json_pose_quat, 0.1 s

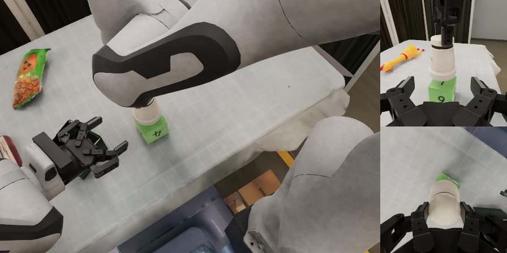R 388 -88 201, 1 0 -100, -58 81 0, 49. L 352 14 156, 32 -91 -26, -94 -33 -1, 85. Camera -6 -9 826, 38 -20 -90, -47 -88 -1
{"right": {"position": [0.388, -0.088, 0.201], "rotation": [0.003, -0.307, 0.952, -0.001], "gripper": 0.049}, "left": {"position": [0.352, 0.014, 0.156], "rotation": [0.349, 0.647, -0.461, 0.497], "gripper": 0.085}}

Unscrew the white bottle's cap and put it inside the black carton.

{"right": {"position": [0.386, -0.089, 0.200], "rotation": [0.001, -0.306, 0.952, -0.001], "gripper": 0.009}, "left": {"position": [0.352, 0.014, 0.157]}}
